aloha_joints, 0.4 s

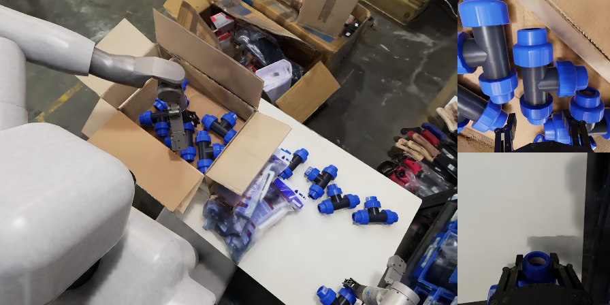R joints 10 85 -58 -77 99 43 -1, 220 -566 73, 1 0 -100, -24 -97 0, 38. L joints -102 37 126 -103 -8 9 -61, 386 158 220, 2 2 -100, -60 80 0, 66. Camera 108 -176 1058, 30 18 -94, 50 -86 0
[-1.788, 0.640, 2.196, -1.792, -0.135, 0.151, -1.062, 0.91, 0.177, 1.480, -1.020, -1.348, 1.720, 0.753, -0.013, 0.52]

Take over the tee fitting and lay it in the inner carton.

[-1.834, 0.657, 2.179, -1.816, -0.158, 0.145, -1.103, 1.00, 0.179, 1.549, -1.012, -1.410, 1.759, 0.769, -0.023, 0.00]
